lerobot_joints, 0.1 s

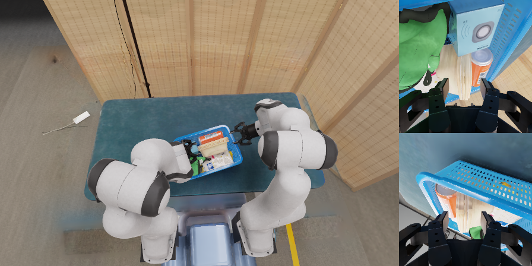R joints 8 7 -20 -142 64 118 -41, 446 -185 146, 7 77 -64, -88 -26 -41, 48. L joints -8 -8 -17 -161 -130 149 -42, 384 36 145, 47 -62 -63, 88 26 40, 48. Camera -149 43 1238, 50 -3 -86, -6 -100 0
{"right_j1.pos": 8.1, "right_j2.pos": 7.2, "right_j3.pos": -20.3, "right_j4.pos": -141.9, "right_j5.pos": 63.8, "right_j6.pos": 117.8, "right_j7.pos": -41.5, "right_grip.pos": 56, "left_j1.pos": -7.7, "left_j2.pos": -8.0, "left_j3.pos": -17.1, "left_j4.pos": -160.8, "left_j5.pos": -130.4, "left_j6.pos": 148.7, "left_j7.pos": -42.4, "left_grip.pos": 56}

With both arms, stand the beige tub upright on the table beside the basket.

{"right_j1.pos": 8.6, "right_j2.pos": 8.3, "right_j3.pos": -19.1, "right_j4.pos": -141.9, "right_j5.pos": 65.7, "right_j6.pos": 118.8, "right_j7.pos": -42.2, "right_grip.pos": 56, "left_j1.pos": -7.7, "left_j2.pos": -4.3, "left_j3.pos": -17.7, "left_j4.pos": -158.3, "left_j5.pos": -133.1, "left_j6.pos": 149.0, "left_j7.pos": -39.2, "left_grip.pos": 56}
